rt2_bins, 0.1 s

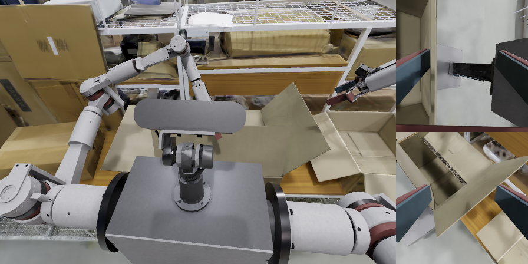R 464 -403 583, 37 53 -76, 81 -58 0, 78. L 369 -45 467, -52 -42 -74, -80 -6 60, 77. Base. Head 0 47. Camera -130 -41 981, 71 10 -70, 10 -99 -3

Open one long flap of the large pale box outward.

0 128 128 128 128 128 128 0 124 127 129 128 128 128 0 128 128 128 128 128
